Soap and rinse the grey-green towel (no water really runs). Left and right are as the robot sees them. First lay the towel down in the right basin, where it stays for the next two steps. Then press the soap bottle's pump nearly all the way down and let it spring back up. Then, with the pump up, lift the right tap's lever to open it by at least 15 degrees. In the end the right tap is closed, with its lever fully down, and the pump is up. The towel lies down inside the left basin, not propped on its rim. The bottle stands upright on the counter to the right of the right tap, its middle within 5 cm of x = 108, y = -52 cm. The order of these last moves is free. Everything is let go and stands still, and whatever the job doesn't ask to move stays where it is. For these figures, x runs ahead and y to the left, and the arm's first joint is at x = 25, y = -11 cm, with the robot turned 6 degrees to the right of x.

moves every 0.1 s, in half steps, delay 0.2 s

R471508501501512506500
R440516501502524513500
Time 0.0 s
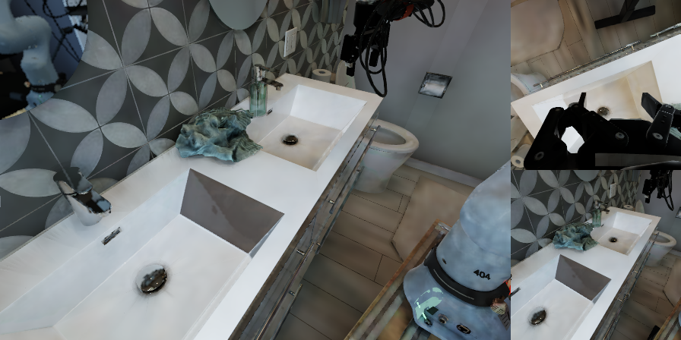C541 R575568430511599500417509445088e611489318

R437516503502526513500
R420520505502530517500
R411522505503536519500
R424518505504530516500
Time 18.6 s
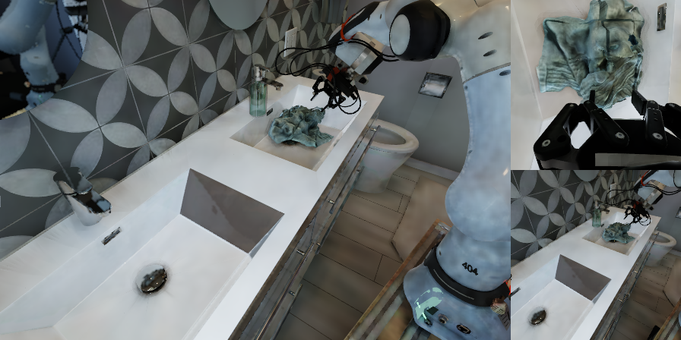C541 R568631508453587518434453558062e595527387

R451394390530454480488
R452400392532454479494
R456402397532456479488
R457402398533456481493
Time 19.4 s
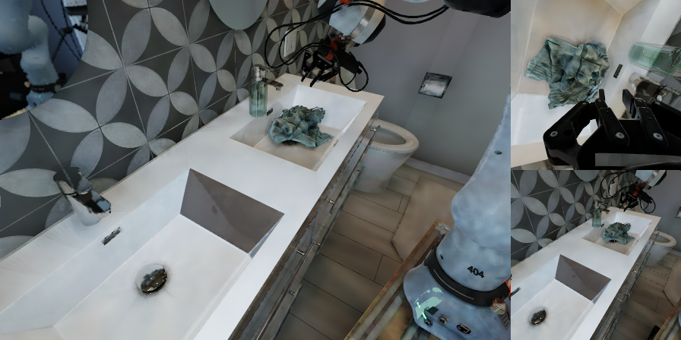C541 R549595487459588523411456509032e593502360

R449430454536454482490
R448436464536454482495
R446442474536456482491
R444446484534456483500
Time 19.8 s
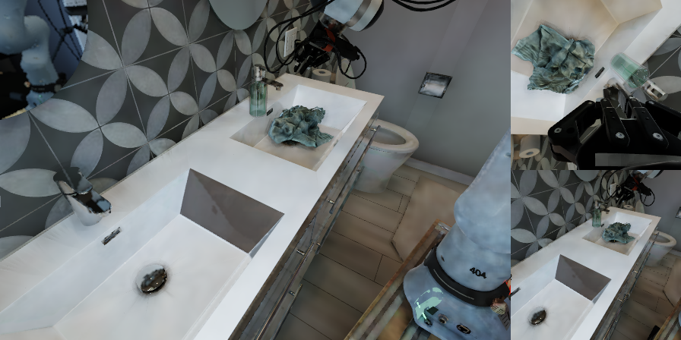C541 R540584481460587527409462485022e594497351

R442450492534454483491
R440450501535454480495
R443452511534456483492
R447456516530462485495
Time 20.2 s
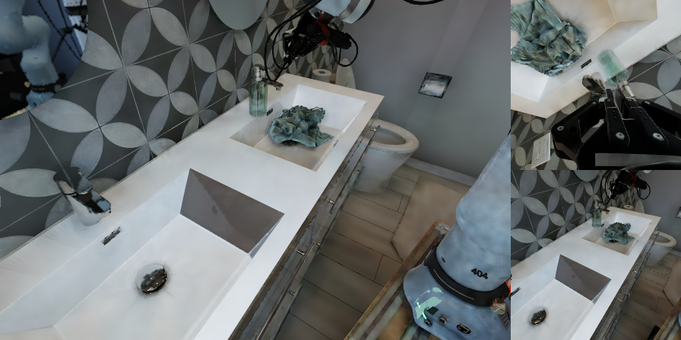C541 R528574478460586532413475458011e593496347

R456466520527466486500
R474480520520476490500
R478488523518480491500
R481492523516484492500
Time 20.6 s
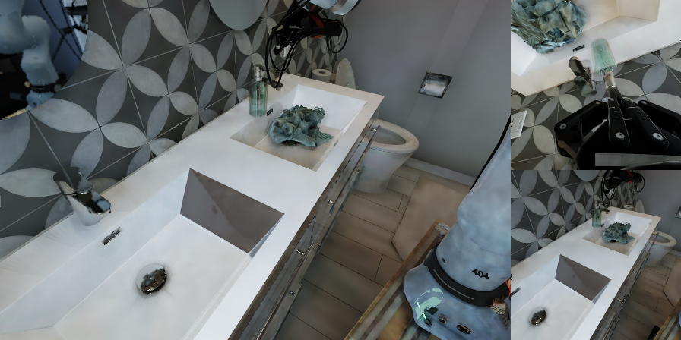C541 R519567478459584536421487440004e592496347

R481494523516484492490
R480494522514486493496
R483494520512486494500
R483494520512486494500
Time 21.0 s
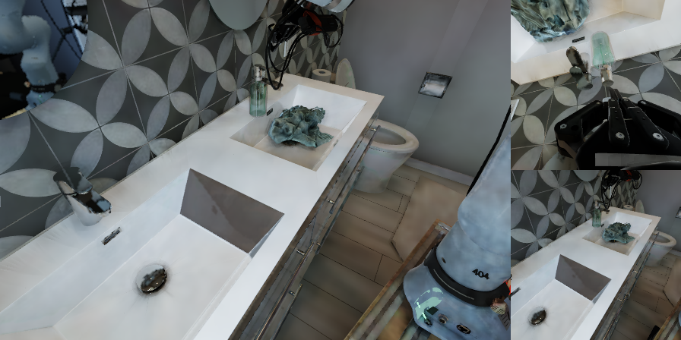C541 R516565479458583537425492434002e591496348

R485494519512488494500
R485494519512488494500
R490496516511490495500
R495500516509492495500
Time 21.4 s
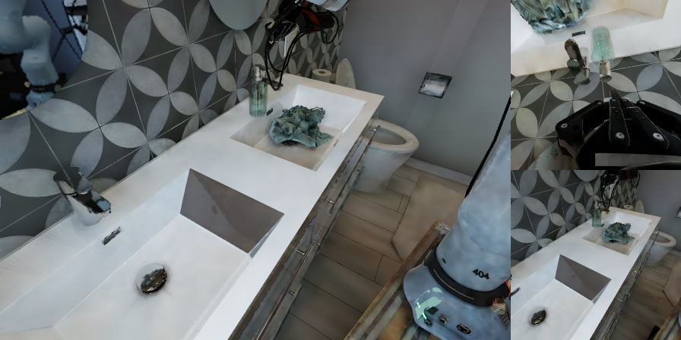C541 R514564480458582538428495430000e590497348

R498502514507496496500
R500504513505496497500
R502504513505496497500
R502502513505496497500
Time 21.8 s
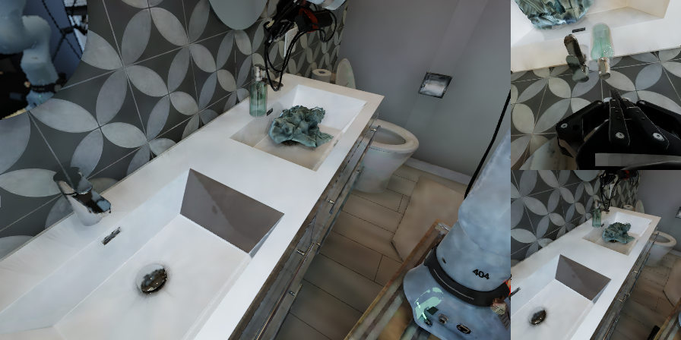C541 R512563480458582538430497428000e590497349

R502502513
R503502510
R503502505
R504500503
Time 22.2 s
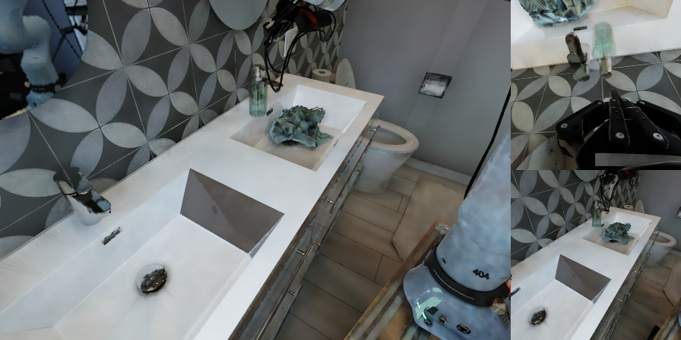C541 R512563481458582539431499427000e589497350

hold
hold
hold
hold
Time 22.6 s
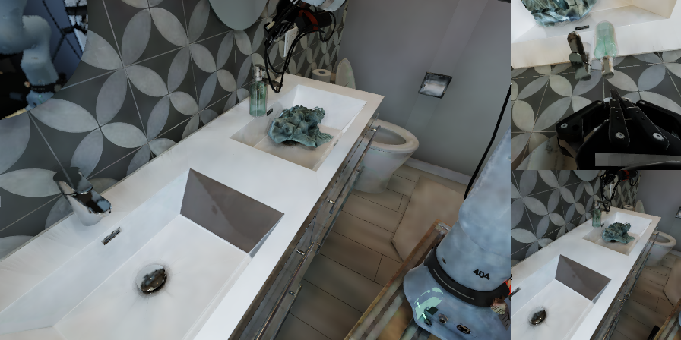C541 R512563482458582540431500427000e589498350

hold
R482518514
R465538529
R464540530
R456554541
R450560548
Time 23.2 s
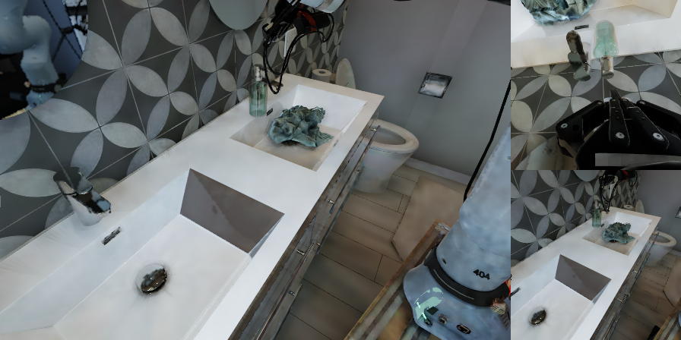C541 R511565483458582539432500427000e588499352

R458560542
R469560532
R480554519
R490546507
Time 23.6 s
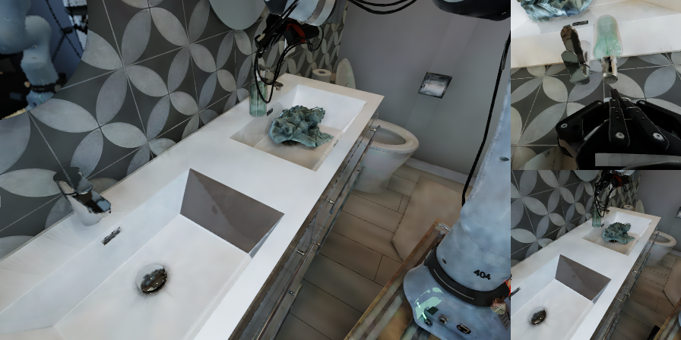C541 R506574488459582539432502427000e583503358

R495540498498504505500
R500540491498502505500
R504552487496502505500
R509564482495502503500
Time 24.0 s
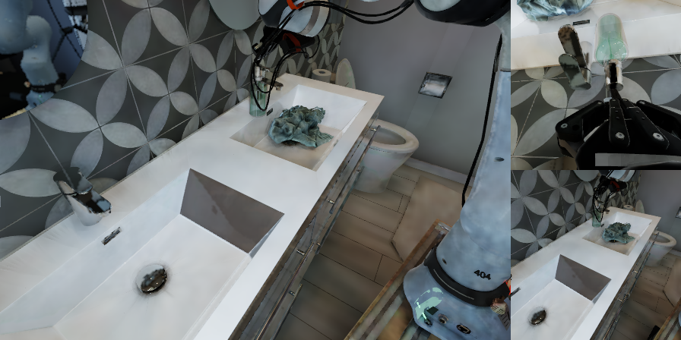C541 R504580490460582541431503427000e581505360

R511576478494500501500
R516588474491500500500
R519598470491500500500
R520606469488500499500
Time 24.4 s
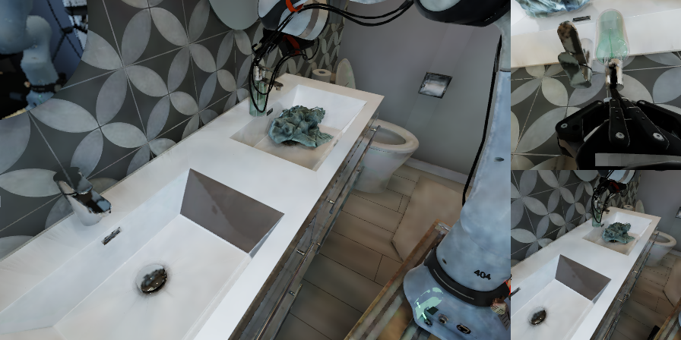C541 R504580491459580543431503428000e581505360

R519596472488500499500
R518588473488500499500
R518588473487500497500
R518588473487498497500
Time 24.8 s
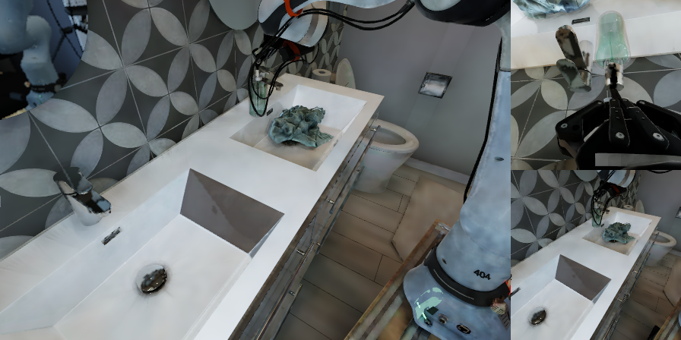C541 R504582490458579544431503428000e581505361

R519588470487498496500
R519588470487498496500
R512558476487500496500
R507530483487500496500
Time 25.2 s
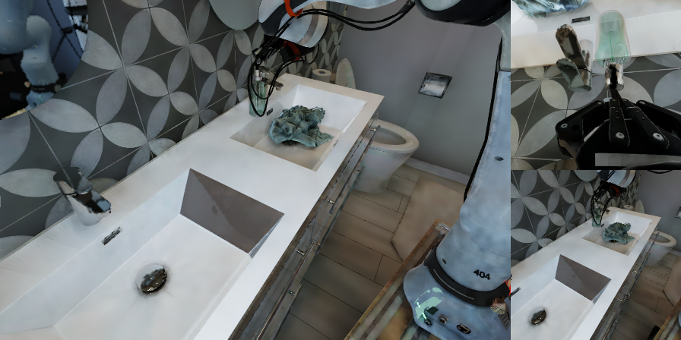C541 R504582491457579545431503428000e581505361

R501502488487500496500
R496474493487500496500
R515456486487498497500
R534442483491498500500
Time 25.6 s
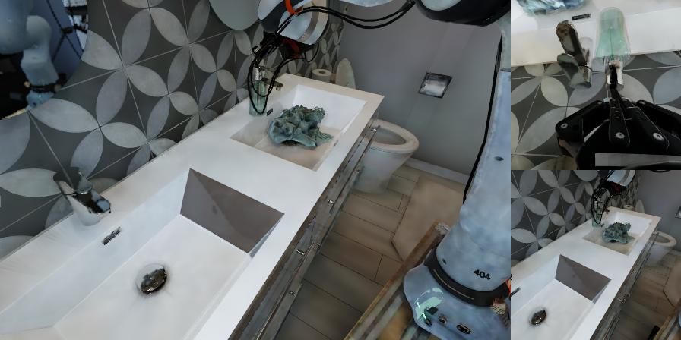C541 R503580491457579544431503428000e582505360

R563454483496494506514
R587472480501490511507
R603496477504486516500
R605520469506484517504
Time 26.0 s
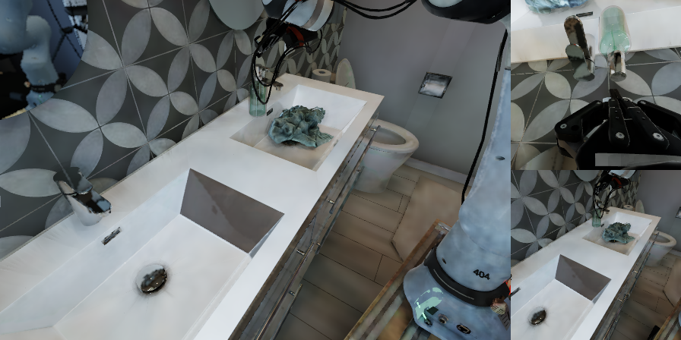C541 R507573492456579543432503426007e584504359

R600532467509484518506
R591534467511484517500
R570550471510488515500
R553564475510490515500
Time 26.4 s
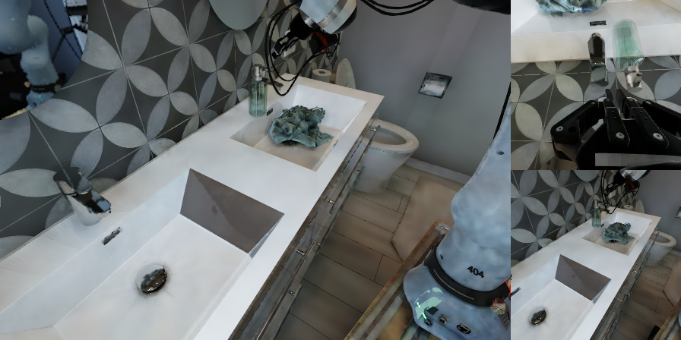C541 R522576493447574542438500421014e590501358

R528554476508492512500
R514564484505494511500
R505572493505496509500
R501564497504498507500
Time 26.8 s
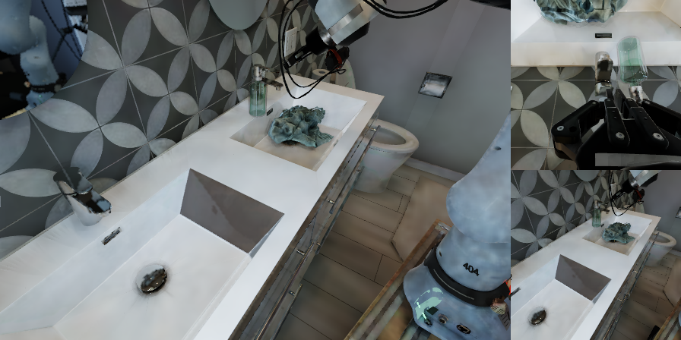C541 R531585492440568542443500418013e594501359

R488562508504498507500
R475556517504498507500
R458534528504500507500
R448516538504502507500
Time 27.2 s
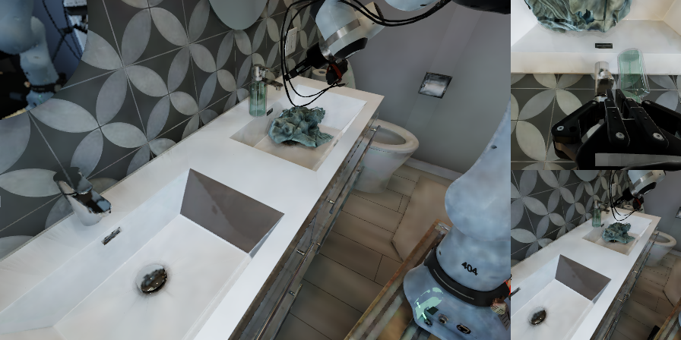C541 R532595491438567541445500417013e594503363

R443498543504502507500
R442486541501502506500
R451472532500502504500
R464460521
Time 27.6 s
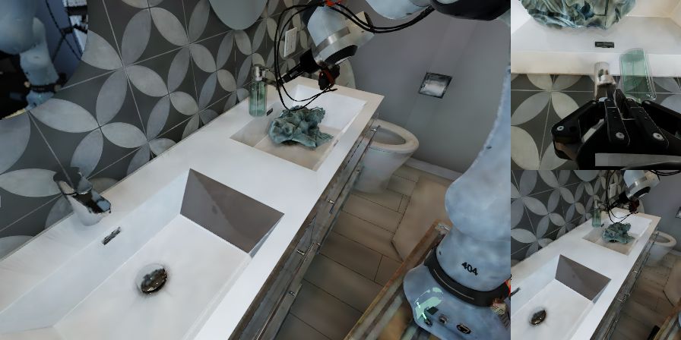C541 R526599495437566542446501416013e592507368

R473452514
R480448508497504504500
R475436508498504505500
R471424506498504505500
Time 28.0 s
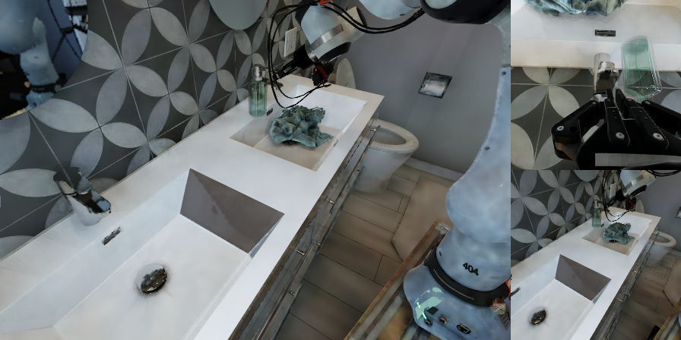C541 R522596498437566542446502416013e590509369

R470418502498502505500
R468416499498502505500
R474428493498502505500
R478440491499500507500
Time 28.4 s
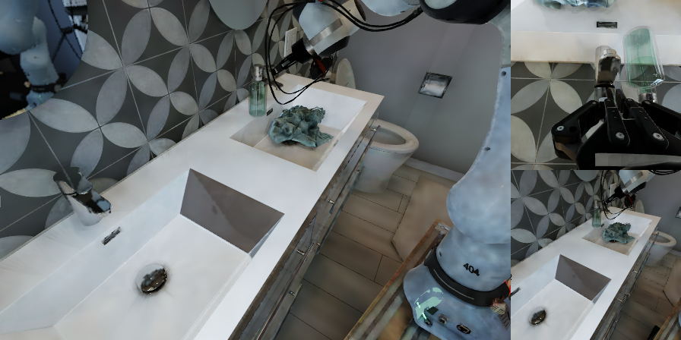C541 R520591499438566543445502417013e589508369

R501456479499500507500
R520464469499500507500
R537464463497500508500
R547466456497500508500
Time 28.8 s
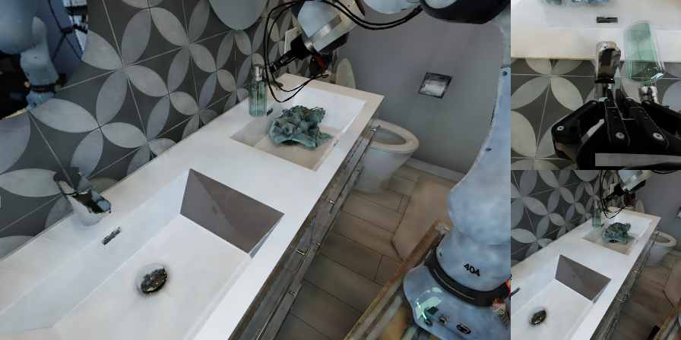C541 R520589500439566543444502417013e589508368

R547474451496498506500
R536458457496498506500
R527438464496496505500
R513444469496496505500
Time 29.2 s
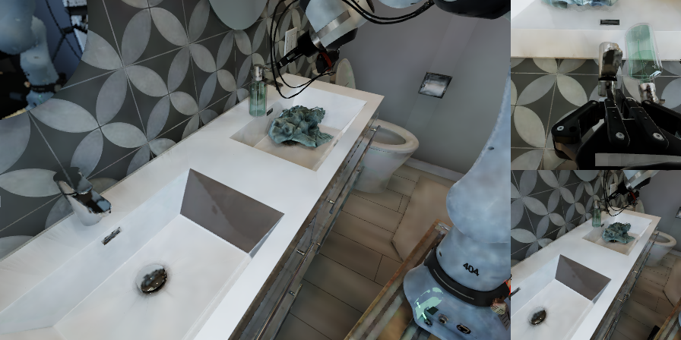C541 R525585499438565544443502418013e591505365

R510460470496498505500
R508480471495500503500
R505496470492500502500
R506500472492500502500
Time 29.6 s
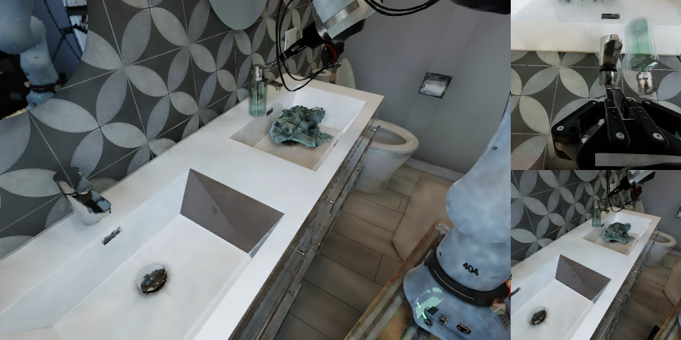C541 R527578498437564545444503417013e593503362

R504498473492500502500
R506496477
R504494482
R503494489
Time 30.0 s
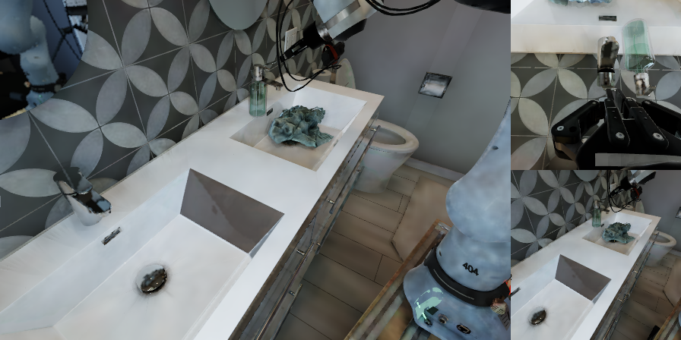C541 R527579496437564543444501417013e593502361

R500498496
hold
R496502502
R496502505
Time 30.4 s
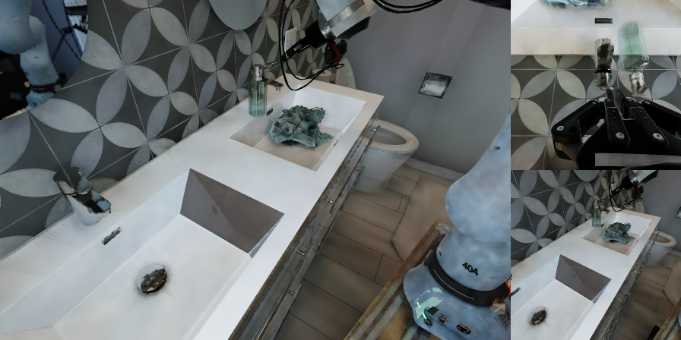C541 R528578494437565542444500417013e594501359

R496502505
R498502505
R498502505
R499502507
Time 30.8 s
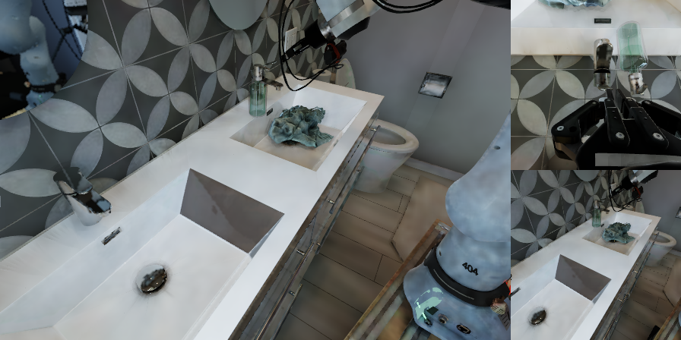C541 R528578494436565542444499417013e594501359

R499502507
R499502507
R477492521
R454484537
R433488553
R417496565
R433526557
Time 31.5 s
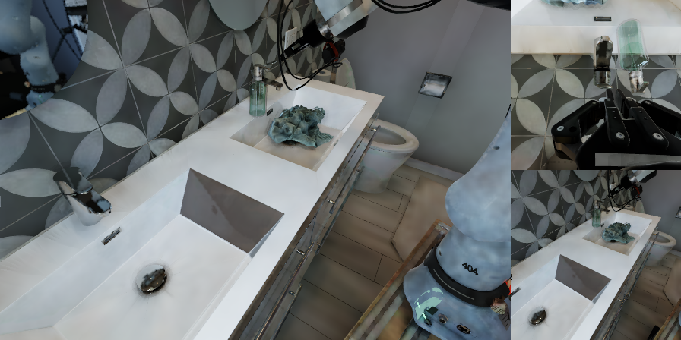C541 R527577494437565542444499417013e594501359

R452550547
R479562533
R495558521
R503548510
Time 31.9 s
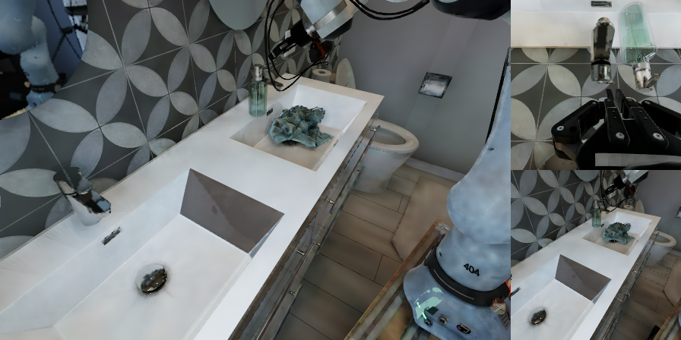C541 R517580500436565541445499416013e590506366

R509552500
R512558494
R515562490
R512560489
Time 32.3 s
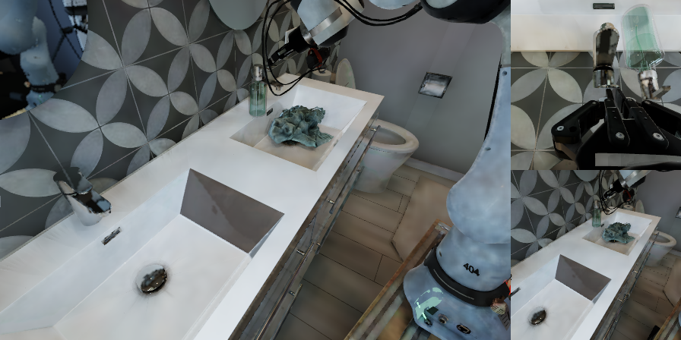C541 R517584501436565542444499417013e590508368

R511556490
R507550492
R505548493
R504544494
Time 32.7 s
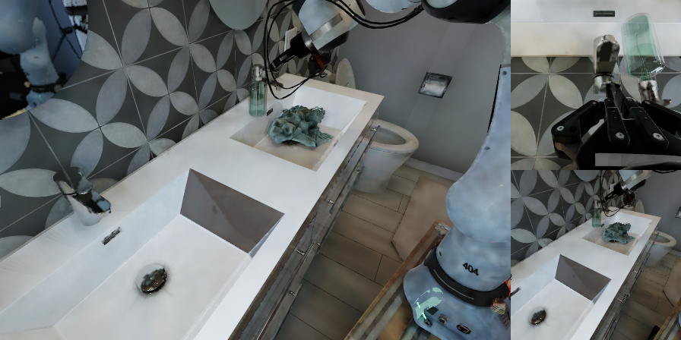C541 R518588500436564542444499417013e590509369

R504544494
R503520496
R500496500
R505464493
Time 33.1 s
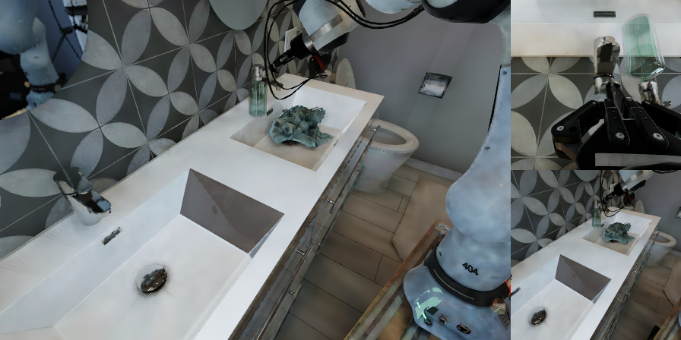C541 R518588500436564542444499417013e590509369

R508432485
R508408458500496496525
R505396430497492495525
R502422416495490491540
R504452415494492492540
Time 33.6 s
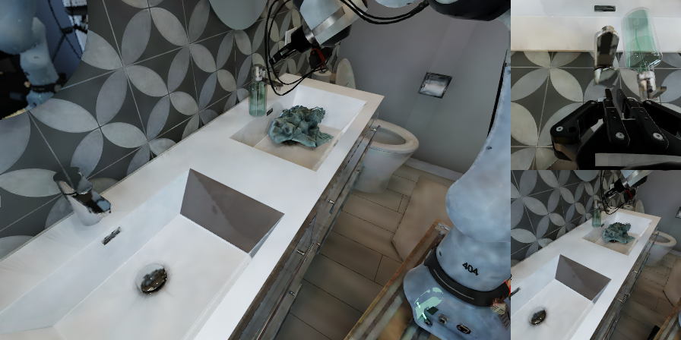C541 R518583500436564543444500417016e591507367

R504478424494494492540
R506494436494494492533
R507500447494496492524
R507498456495496494516
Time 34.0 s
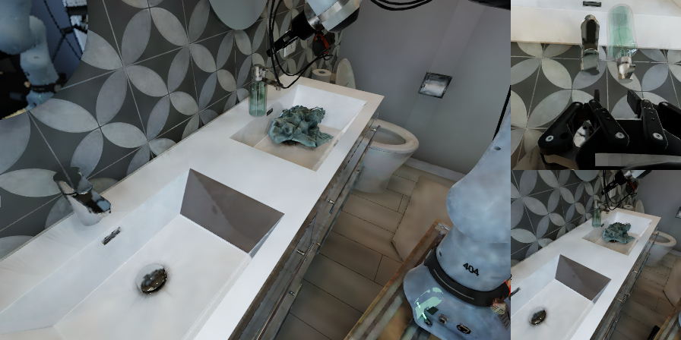C541 R517572491436566539449501414050e592501358

R507496461495496496507
R506494463495496496500
R506492463495496496500
R505492466
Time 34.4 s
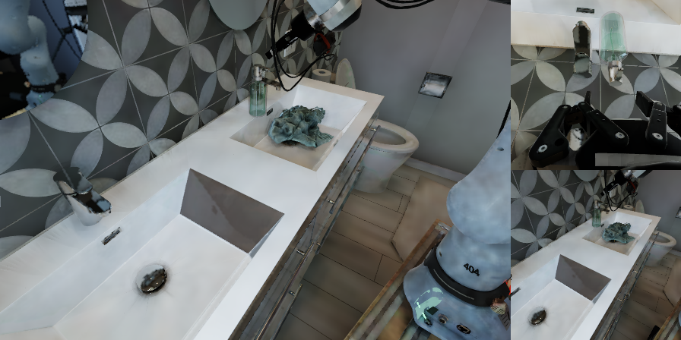C541 R517572486437569536451501413075e593499355

R506492472
R507494478
R509494482
R508496485
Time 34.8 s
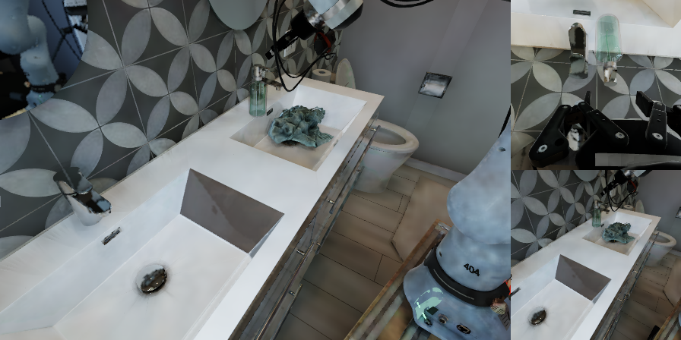C541 R516571484437570535452500412075e593498354

R508496485
R506496486
R503496489
R501496493
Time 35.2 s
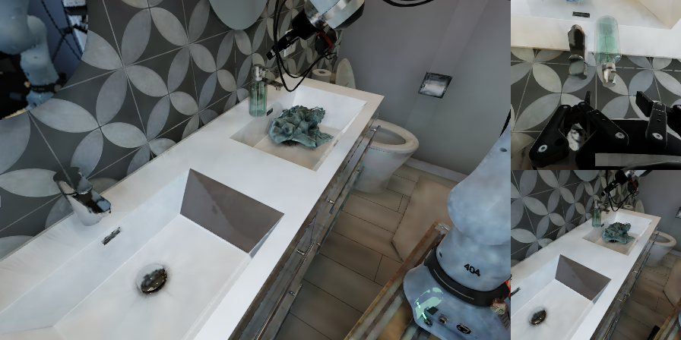C541 R517571483438570534452500412075e593498353

hold
hold
R499502503
R499502503
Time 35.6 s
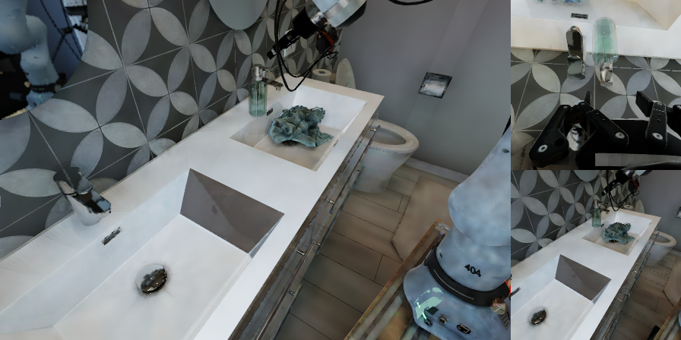C541 R517570481438571534452500412075e593497351

R499502503
R497502504
R497502504
R497502504
R497502504
R497502504
R479522515
R461542525
R462540526
R452548538
R446550548
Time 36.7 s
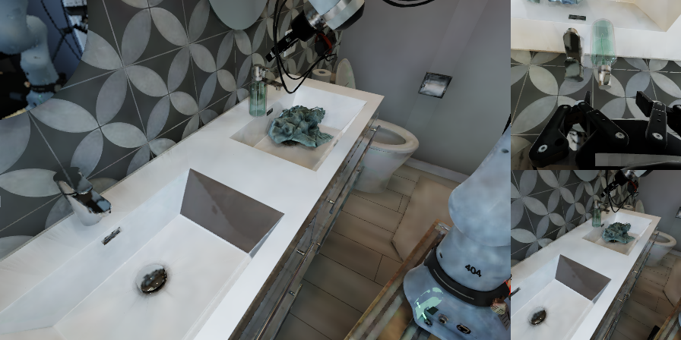C541 R516573481438571532453499412075e592498353

R442548550
R441548552505504502500
R447542550505504502500
R454534546504504503500
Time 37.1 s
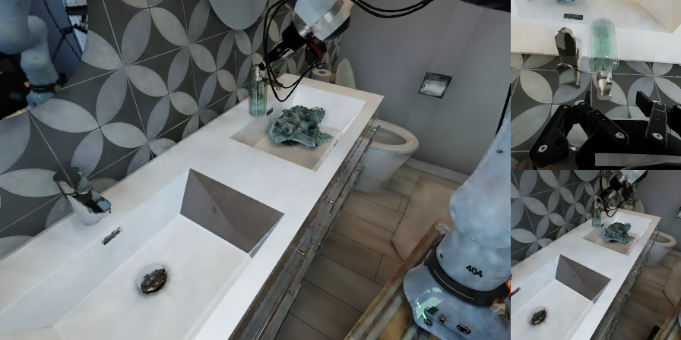C541 R510581483438572532453499412075e589502358

R465520538504502503460
R478506532504502503460
R487498527504504503460
R491494522504504503460
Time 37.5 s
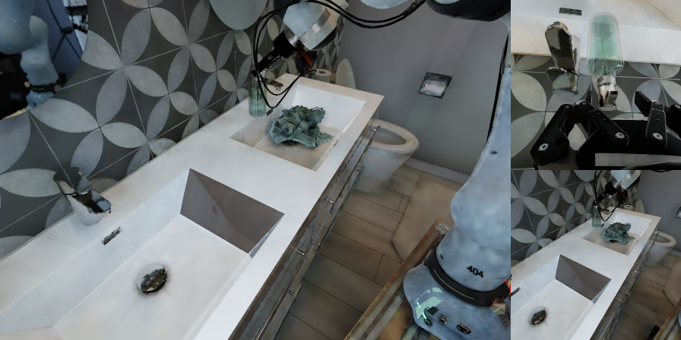C541 R504587486438572532453499412072e586505363

R492494520504504503460
R493496517504504503460
R491498513504502503465
R492500511503502501471
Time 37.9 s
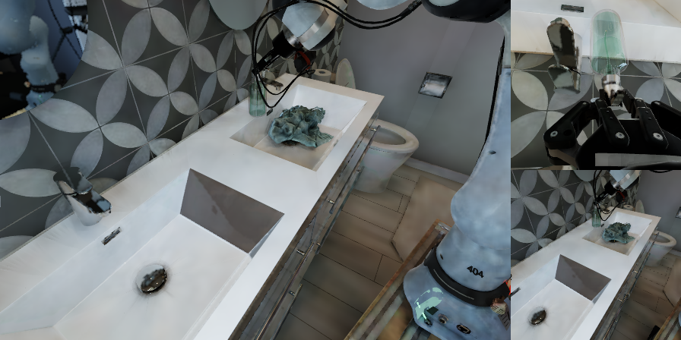C541 R504587488438572533453500412032e586506364

R496500509501500502471
R498500505501500502471
hold
hold
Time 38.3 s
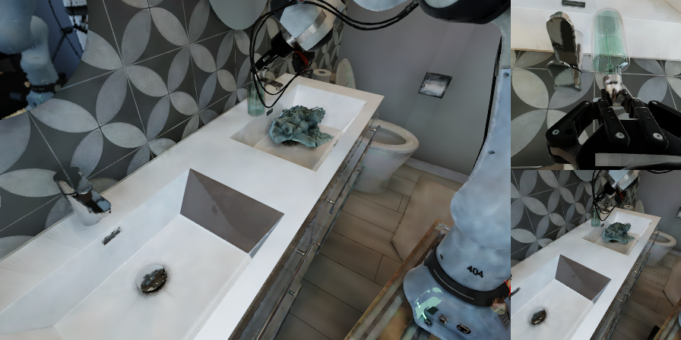C541 R503587489438571534452500412029e585507365

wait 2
R500486496
R499470494
R497456490
R496440488
R496442488
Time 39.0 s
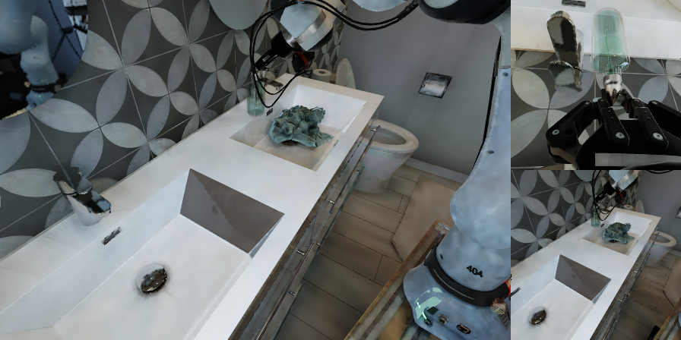C541 R503587490438571534452500412029e585507366

R495444487
R497452486
R499458485
R501462484
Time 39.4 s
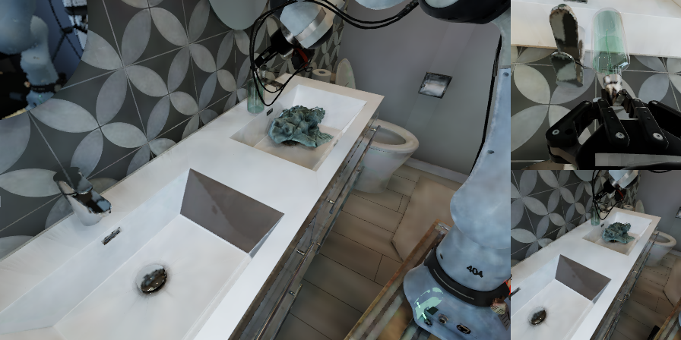C541 R502584490438571535452501412029e585507365

R501462484
R502464486
R503474489
R505488493
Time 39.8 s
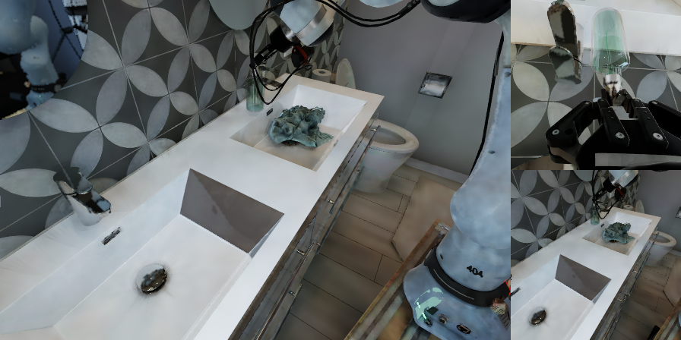C541 R501582490438570534452500412029e586506364

R506502495
R504512495
R504514495
R501510497
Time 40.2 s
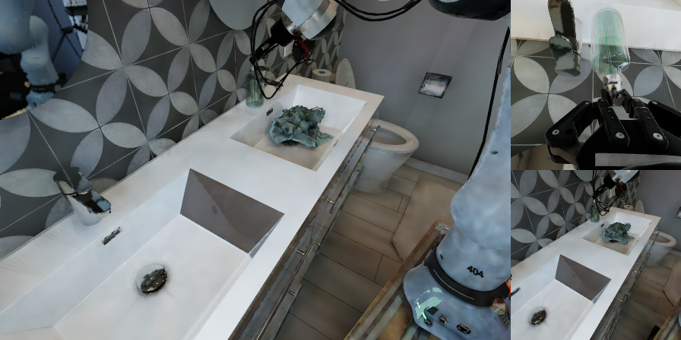C541 R502578489437570534452500412029e586505362

hold
hold
R500496504
R500496504
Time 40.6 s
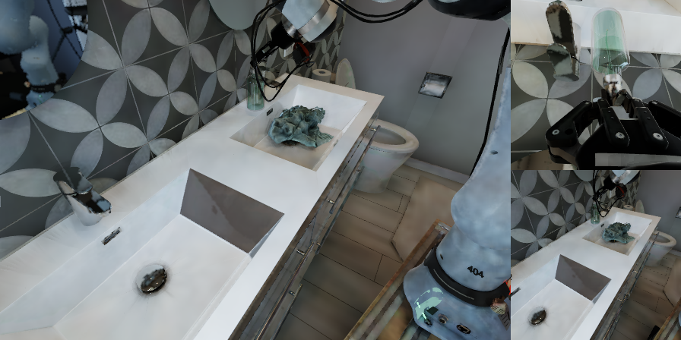C541 R502580488438571533452499412029e586505362

R500496504
R500496504
R500496504
hold
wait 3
